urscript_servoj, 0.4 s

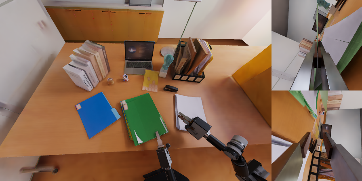R joints 113 -82 -110 -116 9 58 -82, 603 -177 108, 91 35 -24, 22 8 97, 25. L joints -79 -111 158 -88 104 61 -12, 540 17 84, 100 -6 4, 1 -43 -90, 1. Torso joints 498. Base. Camera 483 207 745, 52 -19 -83, -28 -96 4
servoj([1.9680, -1.4387, -1.9282, -2.0296, 0.1634, 1.0143, -1.4270]) # right
rq_move(169) # right
servoj([-1.3722, -1.9318, 2.7609, -1.5391, 1.8154, 1.0652, -0.2151]) # left
rq_move(252) # left
set_torso([0.498])
set_base([0.000, 0.000, 0.0000])

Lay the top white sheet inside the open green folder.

rq_move(170) # right
servoj([-1.3259, -1.9447, 2.7511, -1.5452, 1.8636, 1.0404, -0.2100]) # left
rq_move(255) # left
set_base([0.000, 0.000, -0.0002])
